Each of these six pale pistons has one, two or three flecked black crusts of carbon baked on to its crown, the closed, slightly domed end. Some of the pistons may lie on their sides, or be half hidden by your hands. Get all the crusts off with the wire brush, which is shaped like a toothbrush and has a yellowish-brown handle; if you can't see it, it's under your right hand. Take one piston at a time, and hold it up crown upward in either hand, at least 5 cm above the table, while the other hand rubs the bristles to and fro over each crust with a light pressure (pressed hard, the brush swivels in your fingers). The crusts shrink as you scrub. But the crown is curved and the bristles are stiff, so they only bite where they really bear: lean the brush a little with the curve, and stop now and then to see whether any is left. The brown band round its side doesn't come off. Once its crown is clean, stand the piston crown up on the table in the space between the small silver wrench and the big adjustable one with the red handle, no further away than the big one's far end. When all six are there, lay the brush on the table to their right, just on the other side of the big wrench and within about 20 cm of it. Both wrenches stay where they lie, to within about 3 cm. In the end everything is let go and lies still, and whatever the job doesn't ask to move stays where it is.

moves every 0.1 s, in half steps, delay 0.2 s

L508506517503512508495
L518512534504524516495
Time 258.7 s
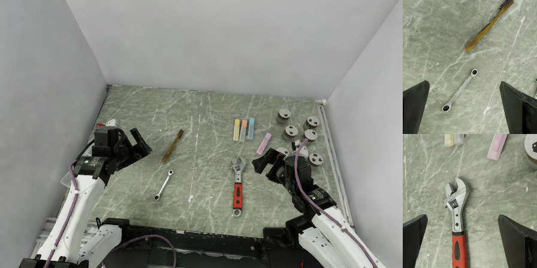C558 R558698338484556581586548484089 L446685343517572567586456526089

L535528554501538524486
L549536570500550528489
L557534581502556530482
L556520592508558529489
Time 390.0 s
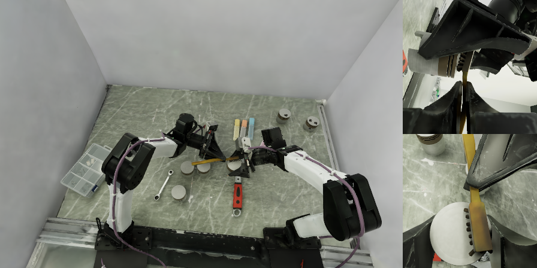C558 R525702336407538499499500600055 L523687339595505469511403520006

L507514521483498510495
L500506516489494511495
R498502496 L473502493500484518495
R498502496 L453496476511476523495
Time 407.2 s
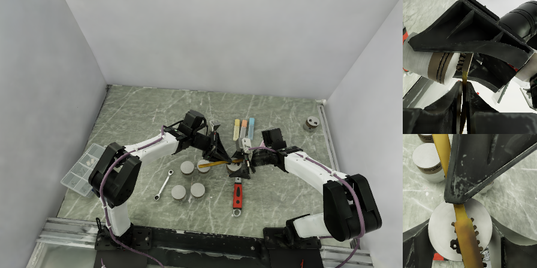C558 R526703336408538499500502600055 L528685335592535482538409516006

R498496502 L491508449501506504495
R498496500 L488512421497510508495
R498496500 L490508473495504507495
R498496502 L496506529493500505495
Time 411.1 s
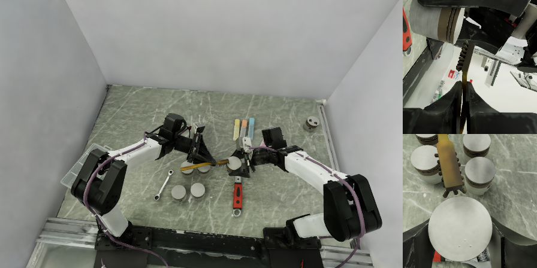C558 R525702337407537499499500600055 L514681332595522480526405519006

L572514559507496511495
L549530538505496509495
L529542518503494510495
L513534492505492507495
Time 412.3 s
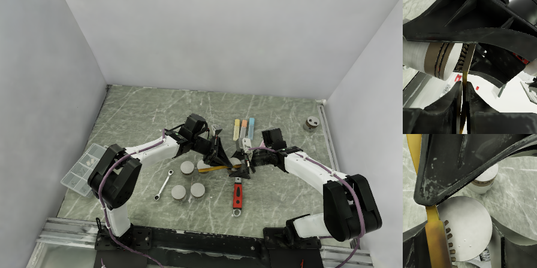C558 R525703336407538499500501600055 L528685332592533478536408516006

R500494502 L493518444502502512495
R498494502 L494514497499498510495
R498494502 L500508561499492508495
R498496502 L504510560503490508495
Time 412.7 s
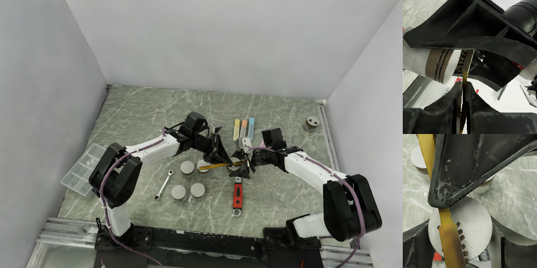C558 R525703336407538500500501600055 L528685332592534479537408515006

L504514532507490507495
R501504494 L495522480506494511495
R501504494 L492526455504496514495
R501504494 L493496461505500505495
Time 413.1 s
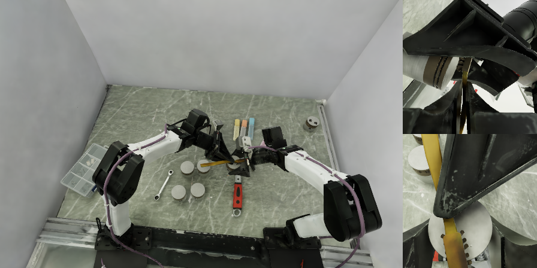C558 R525702337407538500500499600055 L530684335592534479537409516006

R499502496 L496466472508506497495
L467458498508504483495
L437454508506504471495
R502506502 L407468512502500466495
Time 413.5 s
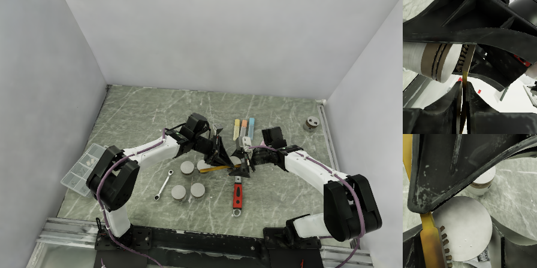C558 R525701336407537499499501600055 L529684330591536480539409513006

R502508502 L391486516496498466495
R504508499 L427490515499498474495
R504508498 L463486509504502481495
R504508498 L490482503507504489495
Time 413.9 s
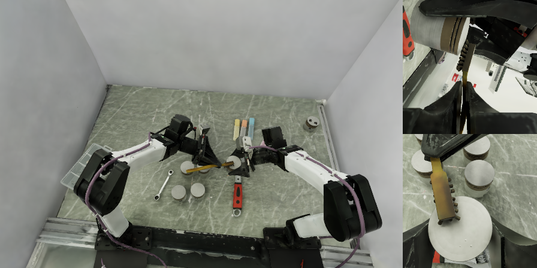C558 R525701337407536499499499600055 L516683331595525481528406517006

R504508498 L496482502507504491495
R504508498 L496484502505502493495
R502506498 L497484504505502493495
R502504498 L498486502503500496495
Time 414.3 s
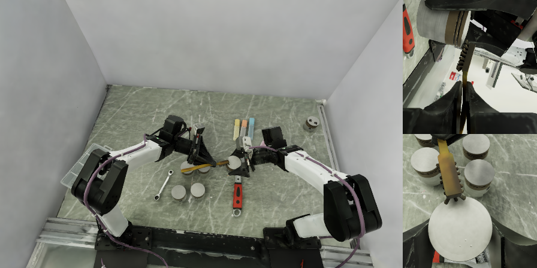C558 R525701337407537499499499600055 L513683332596521481524405517006

L498490502
L498492502
L498496502
hold
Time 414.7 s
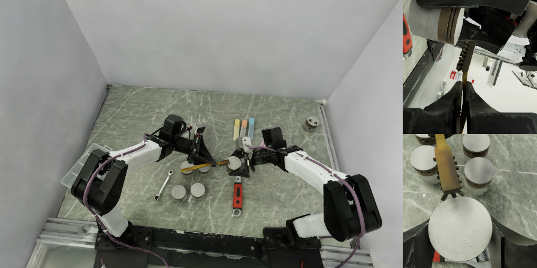C558 R525702337407537500499499600055 L513681332596519480522404515006

hold
hold
hold
hold
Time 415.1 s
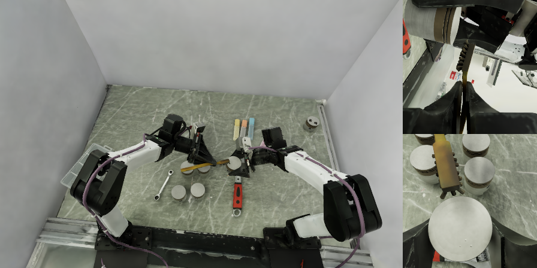C558 R525702337407538500499499600055 L513681332596519481522403515006

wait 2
R484516518502502498490 L478504489498504502495
R471532538505506495490 L457506479495508505495
R449564545499502492490 L432494487496506502495
R431592543493498491490 L417482495498504500495
R444586531493498493490 L428476503502502498495
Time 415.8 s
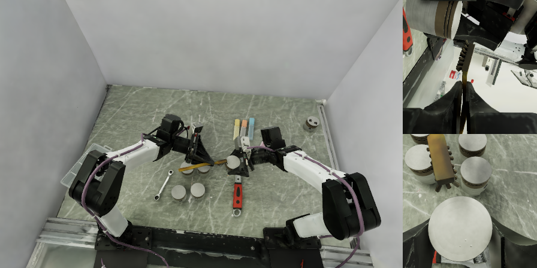C558 R524704339408539501500499600055 L510681332596520481523404516006

R462556531 L447470509506502497495
R478520535510502503490 L474472501507506495495
R484512532513502504490 L489476495505508495495
R488522520506500501490 L497482492503508496495
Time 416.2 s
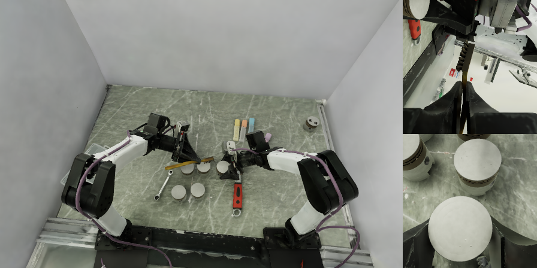C558 R518718339410544496498506600055 L499680334596521484523404518006

R492530513 L501482496503506496495
R493528507 L502480500505506495495
R493526505500500500490 L502480502505504495495
R495520505 L502482502503504496495
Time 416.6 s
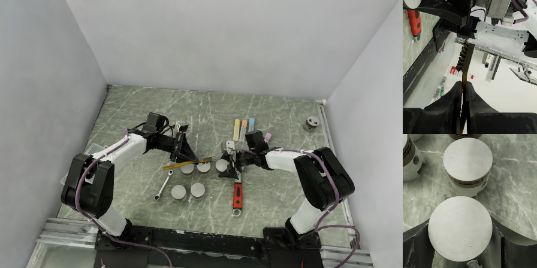C558 R517720342410543497499504600055 L498679333596521482524404517006

R493514505 L502492498
R493510505502500502521
R493508505502500502521
R495508505500500500521
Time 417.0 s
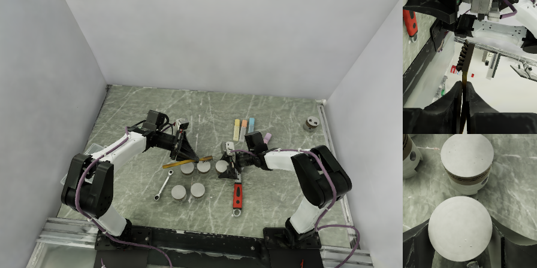C558 R517722342410543497499504600055 L498677333596519481522404515006

R496510501
R496512499
R496510499
R496504501
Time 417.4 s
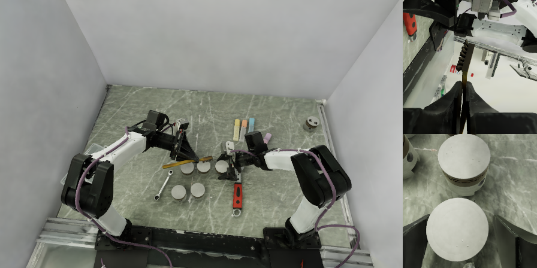C558 R516722342410543498499503600076 L498677333596519481522404515006

R512488484494498497500
R528474470485496494500
R544436478487498496500
R548392498496500499500
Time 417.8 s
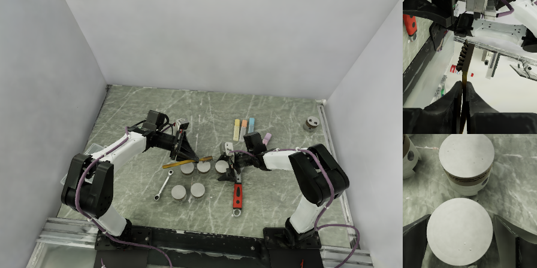C558 R516724341410544496498507600076 L498677333596519481522404515006

R560360529507514505500
R568352546511524507500
R588386545507538505500
R603416545502550504500
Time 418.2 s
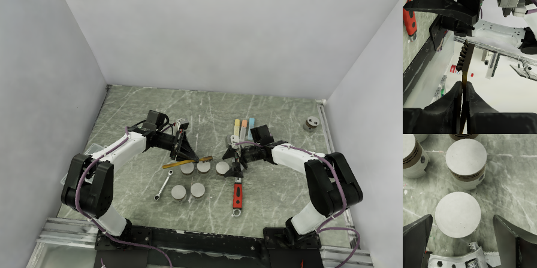C558 R523711343411545499503507600076 L498677333596519481522404515006

R615446546498558502500
R619464545496564501500
R621478549496568499500
R622482555500570498500
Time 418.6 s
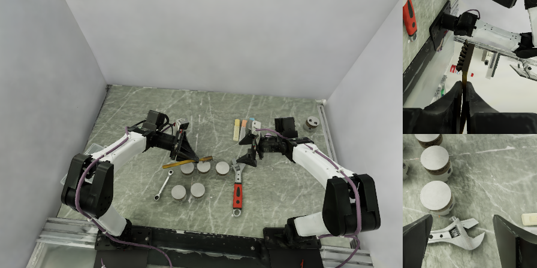C558 R537697352412542523527503596076 L498677333596519481522404515006

R625482561502572498500
R627482562504572498500
R629484564506572497500
R631484564506574497500
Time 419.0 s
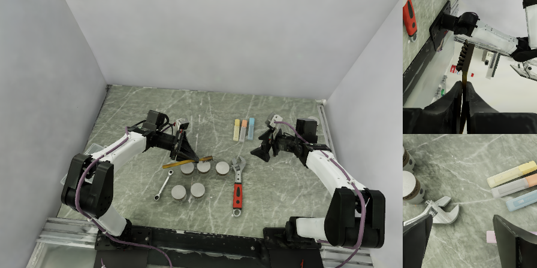C558 R555696360425544549557505582076 L498677333596519481522404515006

R635486561508574497500
R637486561507576495500
R639488561507576495500
R641492560507578495500
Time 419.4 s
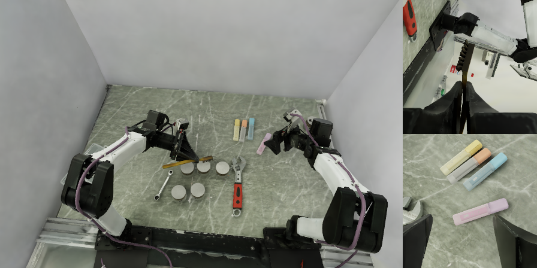C558 R572696369445545571581505559076 L498677333596519481522404515006

R645502560506578497500
R649506559506580497500
R649506559508580497500
R651502559509580495500
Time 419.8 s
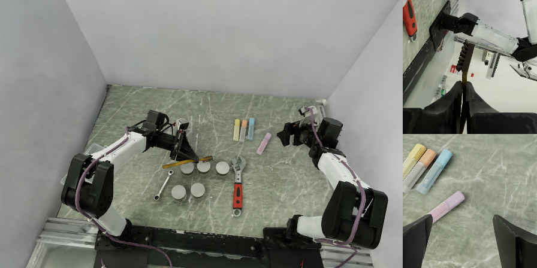C558 R589697377472545585596504529076 L498677333596519481522404515006

R649498561513578492500
R651490563515576492500
R641496560515570490500
R632504556513564490500
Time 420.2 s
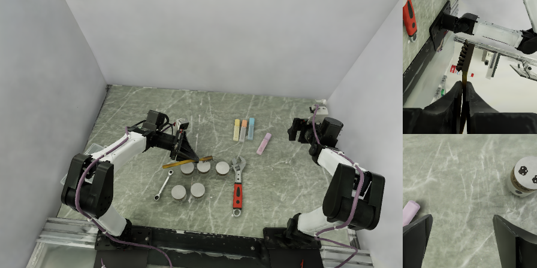C558 R606705384501549587600504496076 L498677333596519481522404515006

R609502544511552491500
R589498535511540493500
R568478524513528492500
R553464517515520492500
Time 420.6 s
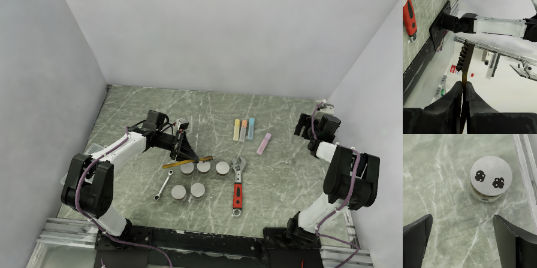C558 R619713390522551583596503473076 L498677333596519481522404515006

R544460514513516492500
R538460513513512492500
R536462512511512493500
R536464510511510493500
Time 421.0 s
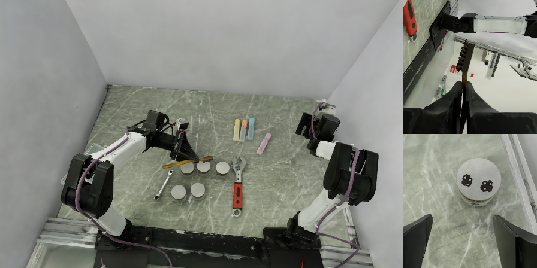C558 R622714392527550582594503467076 L498677333596519481522404515006

R532468510509510493500
R521476507507506495500
R508486503
R500496500
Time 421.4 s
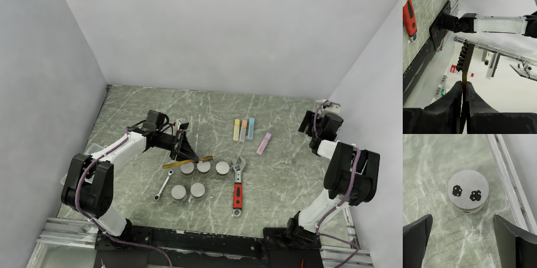C558 R626711393532546583593502463076 L498677333596519481522404515006

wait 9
R509518523
R520534548502500498500
R527552565
R531566569
